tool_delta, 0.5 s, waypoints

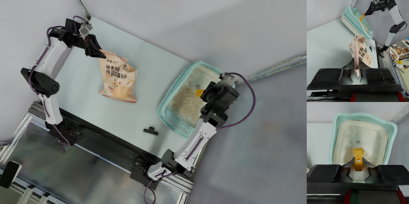R 294 682 133, 26 71 65, 92 3 -40, 21. L -276 708 351, 96 11 -24, -14 -58 -80, 11. Camera 907, 1 99 11, 100 -1 0

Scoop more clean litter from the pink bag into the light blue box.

R507476464508502494479 L497525501499497514489
